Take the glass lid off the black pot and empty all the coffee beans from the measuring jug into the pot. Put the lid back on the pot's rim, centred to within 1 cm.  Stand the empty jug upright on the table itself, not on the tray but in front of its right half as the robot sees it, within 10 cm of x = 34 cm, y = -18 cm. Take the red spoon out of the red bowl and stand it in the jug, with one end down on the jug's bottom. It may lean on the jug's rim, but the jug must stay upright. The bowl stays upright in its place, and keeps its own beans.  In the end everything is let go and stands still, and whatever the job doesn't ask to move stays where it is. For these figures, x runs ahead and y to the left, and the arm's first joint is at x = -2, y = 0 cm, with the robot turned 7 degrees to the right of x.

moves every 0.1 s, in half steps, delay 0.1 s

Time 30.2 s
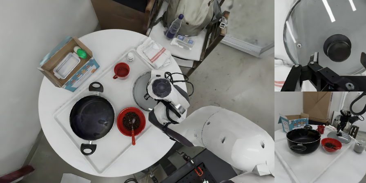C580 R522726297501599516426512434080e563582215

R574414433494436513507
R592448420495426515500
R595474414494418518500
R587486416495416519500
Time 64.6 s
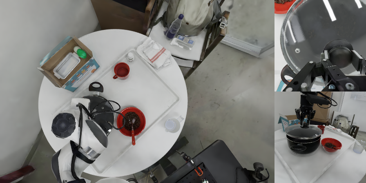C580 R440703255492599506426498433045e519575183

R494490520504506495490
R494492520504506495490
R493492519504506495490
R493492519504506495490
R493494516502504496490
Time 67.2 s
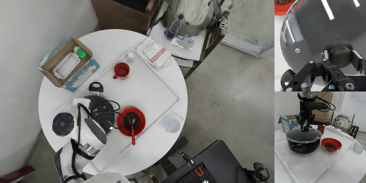C580 R441711256496600507425502434045e515581184

R491508505
R491508505
R491508505
R491508505
R491508505
R495508503
R496506500
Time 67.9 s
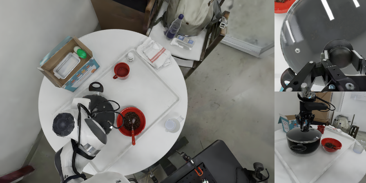C580 R440711257495600508425501434045e515581184

R499506498
R501506497
R501506497
R501506497
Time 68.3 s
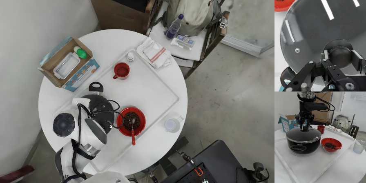C580 R440711257494599509425501434045e515581184

R501504497
hold
hold
hold
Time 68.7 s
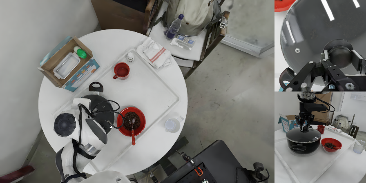C580 R439712257494599509425501434045e515581185

hold
R503502498
R503504498
R503504498500500500518
R503504498500500500518
R503504498500500500518
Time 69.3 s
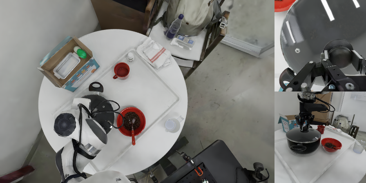C580 R439712257494599508425501434049e515581185

R503504498499500498511
R505506497
R505504497
R505504497
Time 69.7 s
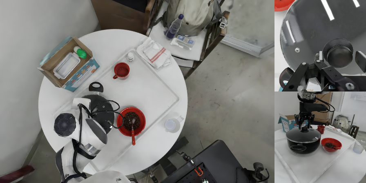C580 R439712257493599509425501434063e515581185

R503504498
R503504498
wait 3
R501486497
R501472497
R520440487496504498509
R539408479493510497509
R592418458484526493506
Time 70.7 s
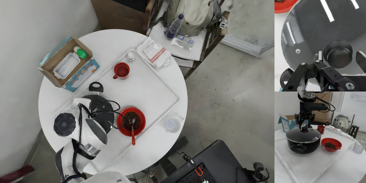C580 R440710257494600507424500435069e516580184

R637440437475540490500
R672466420468550487500
R685484412466554486500
R687492411465556484500
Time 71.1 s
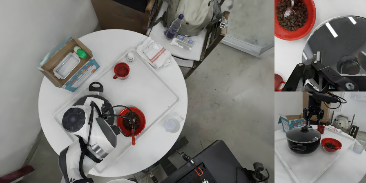C580 R457703250500600495414498450071e524570182

R684496410466556486500
R662514420468552487494
R641532428474546488493
R599536447480536491493
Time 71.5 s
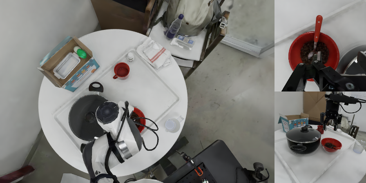C580 R484706239504597477403498474067e532563181

R565534460487526494500
R531518478495516496500
R513506490498510497500
R502500499501506497500
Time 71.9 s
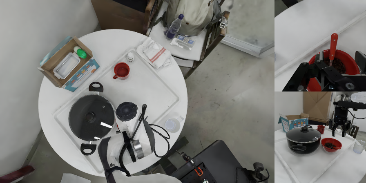C580 R494711233504595469401499486062e534563182

hold
hold
R499508498502504499495
R500520496502504499495
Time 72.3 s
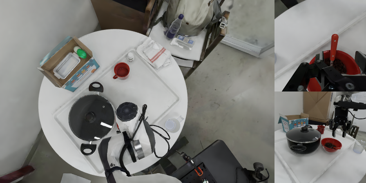C580 R494711233504595469401500487062e534563183

R501550486502502499483
R501578478502502499486
R501590476503500501488
R503592477
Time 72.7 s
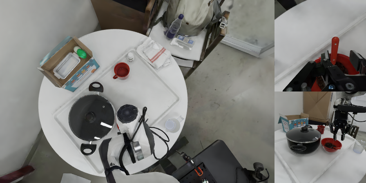C580 R494716230504595468401500489044e532565184

R503574486
R504556495
R502532503
R498516508502496503500
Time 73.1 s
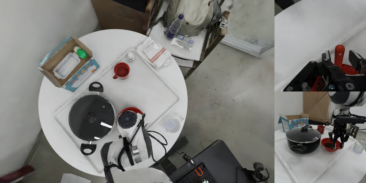C580 R495727226505595468401502490042e527570186

R497506511503496505500
R496504512503496505500
R496504512503496505500
R495504510503496505500
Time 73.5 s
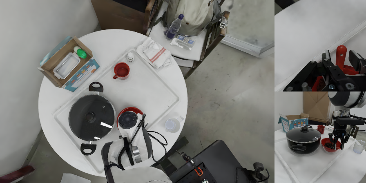C580 R495728226505595468401502489042e527571187

R498504508
R499504506
hold
hold
